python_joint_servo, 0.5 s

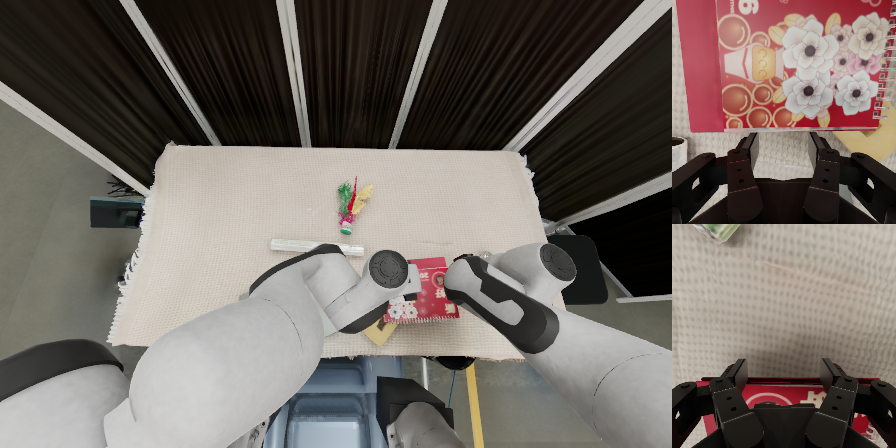R joints 0 0 -13 -155 15 154 8, 388 -338 80, 1 11 -99, -98 -17 -3, 65. L joints -16 14 -28 -139 8 155 -14, 351 -109 76, 0 -7 -100, -99 -16 1, 45. Camera 259 -1 859, 34 3 -94, 8 -100 0
right.servo_j([-0.008, 0.008, -0.235, -2.711, 0.259, 2.681, 0.132])
right.gripper.move(0.065)
left.servo_j([-0.275, 0.253, -0.486, -2.433, 0.139, 2.700, -0.246])
left.gripper.move(0.045)

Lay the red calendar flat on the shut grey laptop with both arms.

right.servo_j([0.096, -0.090, -0.119, -2.803, 0.273, 2.665, 0.322])
left.servo_j([-0.166, 0.098, -0.577, -2.613, -0.105, 2.803, -0.037])
